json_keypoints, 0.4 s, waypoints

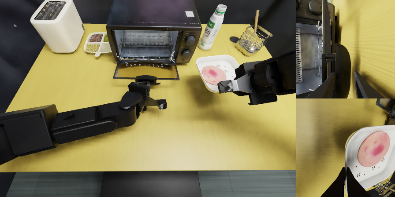R 441 -233 141, 39 9 -92, 90 15 40, 4. L 526 27 36, 86 -35 -37, -39 1 -92, 31. Base. Camera 217 25 470, 50 -1 -87, 0 -100 1
{"right": {"points": [394.3, -243.9, 251.5, 430.1, -235.3, 136.6, 451.5, -231.7, 146.0]}, "left": {"points": [422.9, 69.8, 80.4, 515.8, 27.5, 12.4, 536.0, 27.1, 59.3]}, "base": [0.0, 0.0, 0.000]}

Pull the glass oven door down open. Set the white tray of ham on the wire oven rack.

{"right": {"points": [400.7, -202.0, 254.5, 438.9, -195.0, 140.5, 456.8, -191.2, 148.5]}, "left": {"points": [422.5, 69.3, 80.1, 515.7, 26.8, 12.7, 535.5, 26.5, 58.9]}}
